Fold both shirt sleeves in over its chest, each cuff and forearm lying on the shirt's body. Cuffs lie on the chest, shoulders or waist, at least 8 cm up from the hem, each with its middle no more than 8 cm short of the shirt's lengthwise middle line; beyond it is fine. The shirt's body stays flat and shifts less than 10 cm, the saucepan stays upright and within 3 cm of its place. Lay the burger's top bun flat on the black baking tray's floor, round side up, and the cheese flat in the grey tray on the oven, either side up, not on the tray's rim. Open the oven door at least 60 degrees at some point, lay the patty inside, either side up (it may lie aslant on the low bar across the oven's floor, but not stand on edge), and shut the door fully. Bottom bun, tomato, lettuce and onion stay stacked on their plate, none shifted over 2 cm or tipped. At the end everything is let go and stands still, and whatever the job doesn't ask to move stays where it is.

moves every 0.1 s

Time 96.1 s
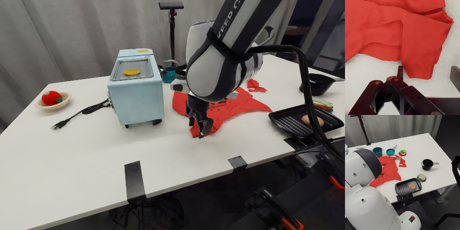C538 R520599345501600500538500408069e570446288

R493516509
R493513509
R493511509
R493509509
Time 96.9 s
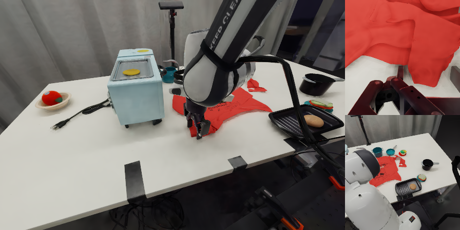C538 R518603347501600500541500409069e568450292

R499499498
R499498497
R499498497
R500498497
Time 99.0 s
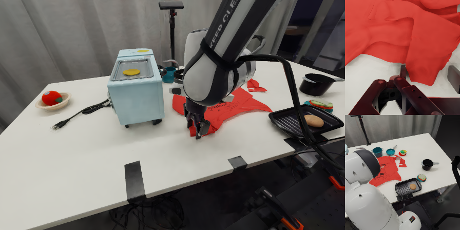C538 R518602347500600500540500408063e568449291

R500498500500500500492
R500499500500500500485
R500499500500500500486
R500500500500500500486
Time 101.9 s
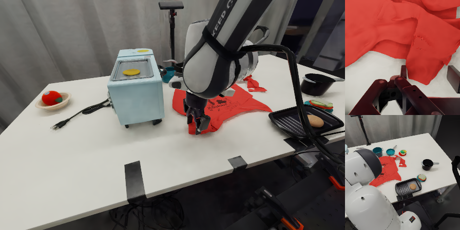C538 R518596349499600501540501409062e571446289

R531451522499499499490
R541453531499498499490
R544462534498498498490
R542470533
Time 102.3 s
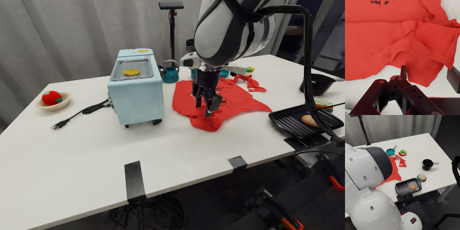C538 R528583359499600501542501409062e579441286

R535476531498498499490
R530482533498497501490
R528486535497497503490
R529488536496497504490
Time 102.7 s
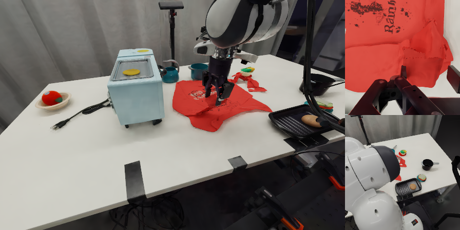C538 R538578368497600500544502410062e584440286

R529492539495496505490
R529497541494496507490
R528502542493496508490
R527506543493496508490
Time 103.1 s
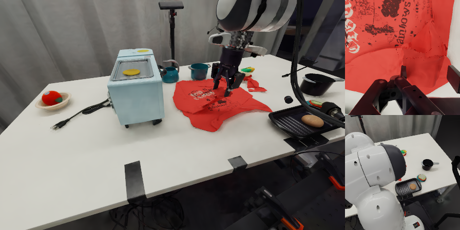C538 R548575378489599496547502412062e587441290

R525509544492495508490
R523510545492495508490
R522511546492495509490
R523511547493495510490
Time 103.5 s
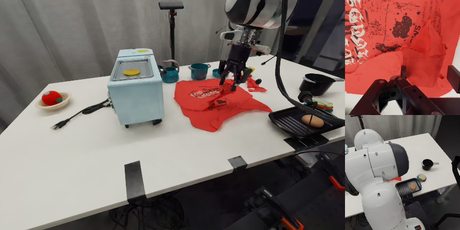C538 R557576389481598489551501414062e590446299

R523512546493495510490
R523516546492495510490
R522519545492495510490
R521523545492496510490
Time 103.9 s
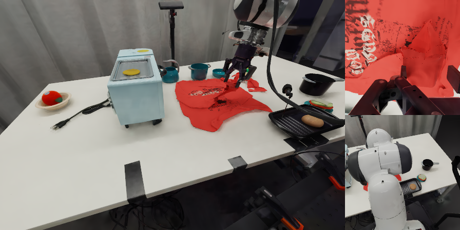C538 R566578400472594483555501416062e594454309

R520529544492496510490
R519534542492497509490
R517536540493497509490
R512530532494498507490
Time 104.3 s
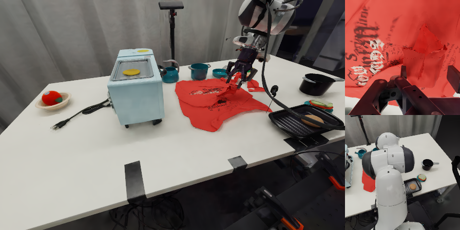C538 R572585409464590476557501418062e598466320

R509528527495498505490
R509527522496498503490
R510530517496498502490
R511532515496499501490
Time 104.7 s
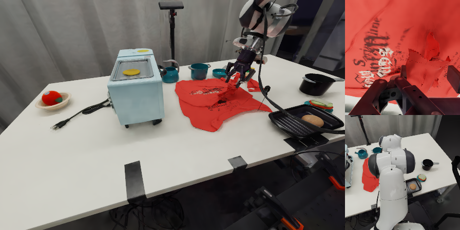C538 R573587414460588473558501419062e600474325

R513534514
R514536513
R515537511498499499490
R516539510
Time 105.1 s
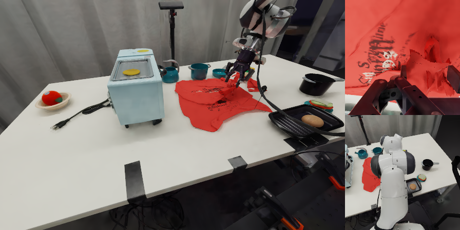C538 R573588417459587472558502419062e601478327

R516540509
R516542509498500499490
R515541507
R515541506
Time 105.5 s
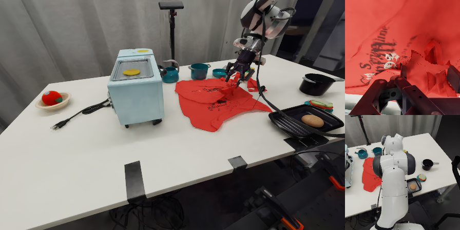C538 R574588418457585471558502419062e602481328

R514540505500500497490
R514540504500499497490
R514539503500499496490
R514539502500499496490
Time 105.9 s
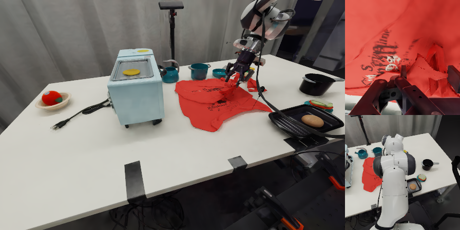C538 R574590419457585471558502419062e603483329

R513537501499499496490
R512526502499500497490
R511516504500499497490
R512513504500500496490
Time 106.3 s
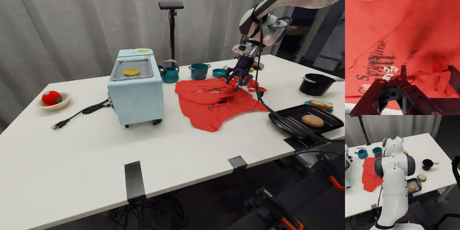C538 R574595419457585471558502419062e603486330

R512513503500500496490
R512513502500500496490
R512513502500500496490
R512513502500500496527
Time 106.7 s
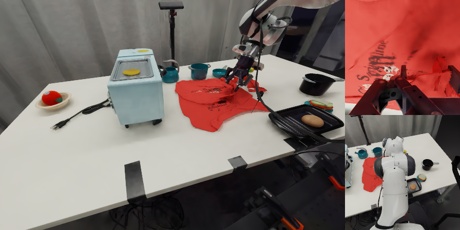C538 R574595419457585471558502419062e603486330

R512513502500500496527
R512513502500500496527
R508509502499499498518
R502502502499499499509
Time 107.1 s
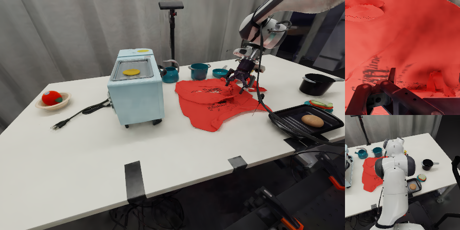C538 R578599419459586471558500419089e603488331

R499496503
R497493500
R497493498
R497495496
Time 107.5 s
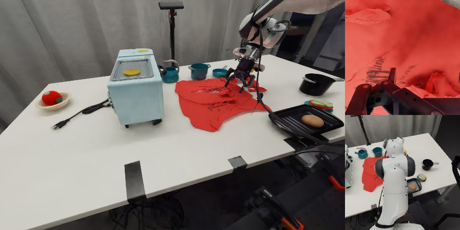C538 R578599420460587471559501419088e603489331

R497497496
R498499496
R498500497
R499500498
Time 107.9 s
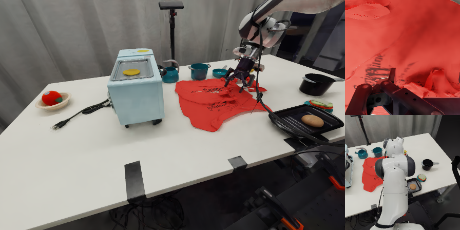C538 R577598420460586470559500419088e603489331

hold
hold
hold
R503479500500501500500
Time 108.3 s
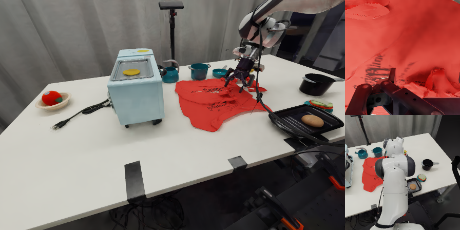C538 R577598420460586470559499419088e603489331

R506459501500502500500
R509458502499510498500
R511464502498517496500
R513477500497522494500
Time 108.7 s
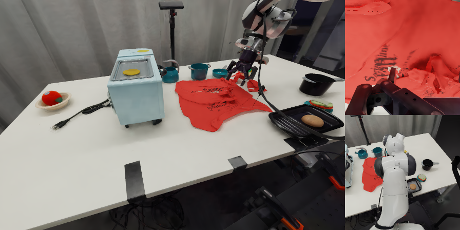C538 R579588422460587473551496414088e604484329

R512489497496525494500
R512495499497527495500
R512497500498528495500
R512497501498528494500
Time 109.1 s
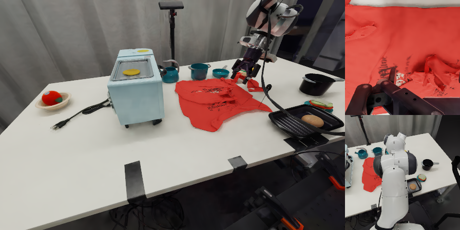C538 R583587423460589478528489405088e604479328

R513495502499528494500
R512494503499528494500
R512493503499529494500
R513494502499529494500
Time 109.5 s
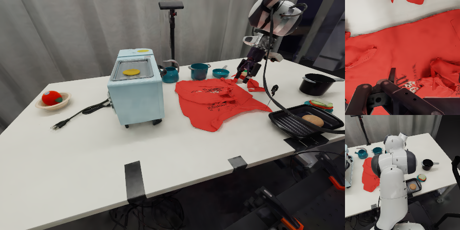C538 R587587424462591485501484401088e602476326

R514494502499529494500
R514494502499529494500
R515494502499529494500
R515494502499529494500
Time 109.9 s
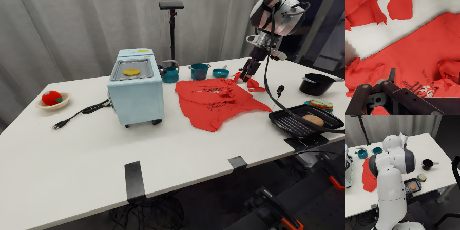C538 R591587426466594491473481405088e600473324

R515494502499529494500
R515494503499529494500
R515494503499529494500
R515494503499528494500
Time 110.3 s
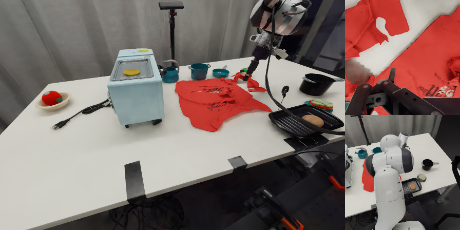C538 R595586427472596496447481417088e598471323

R515494503499528495500
R515494504500528494500
R516494504500529494500
R516493504500529494500
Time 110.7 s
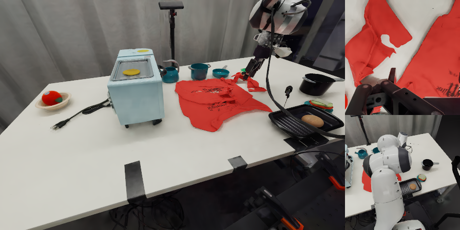C538 R599586429478598499426483435088e595470322

R516493503499528494500
R516494503499528494500
R517495504499528494500
R518497505499528493500
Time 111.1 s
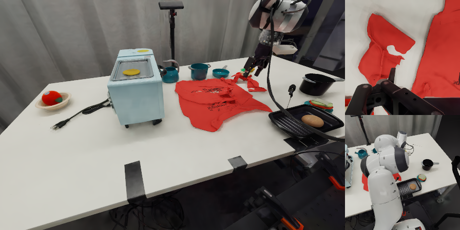C538 R603584430484599501410486458088e592470322

R519498506499528492500
R520500506499527492500
R520501507499527491500
R521501509498527491500
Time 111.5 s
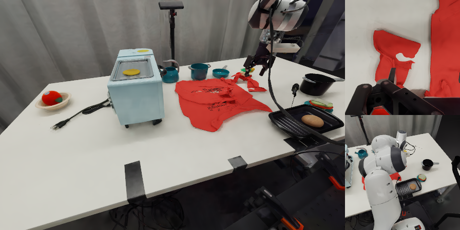C538 R607583430490600501402491485088e589471322

R521500510498526490500
R522501512498520492500
R521502512499513494500
R521502511499508496500
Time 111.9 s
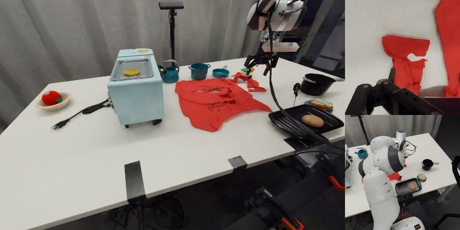C538 R611584432497600501400497505088e588473323

R520502510499505497500
R518501510500504498500
R516501510500503498500
R515501509500503498500
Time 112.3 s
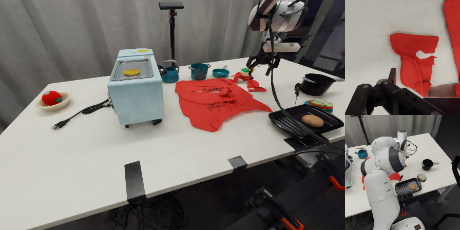C538 R615584433498600500400498508088e589476324

R515501509500503498500
R512500508
R510500506
R507499505
